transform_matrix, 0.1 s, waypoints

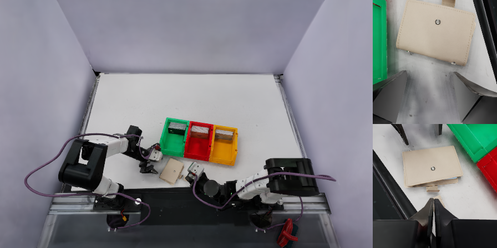R 95 6 52, 56 75 -36, 80 -59 1, 0. L 166 142 26, -17 -80 -58, -98 21 0, 67. Camera -169 17 957, 52 -1 -86, 0 -100 1
right matrix: 0.208 0.804 0.557 0.095 0.295 -0.594 0.748 0.006 0.932 0.009 -0.361 0.052; gripper: 0.000
left matrix: -0.117 -0.978 -0.171 0.166 -0.569 0.208 -0.796 0.142 0.814 0.004 -0.581 0.026; gripper: 0.067

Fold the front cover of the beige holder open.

right matrix: 0.209 0.803 0.558 0.095 0.289 -0.595 0.750 0.006 0.934 0.005 -0.356 0.052
left matrix: -0.130 -0.978 -0.163 0.164 -0.566 0.208 -0.798 0.137 0.814 -0.012 -0.580 0.027; gripper: 0.066
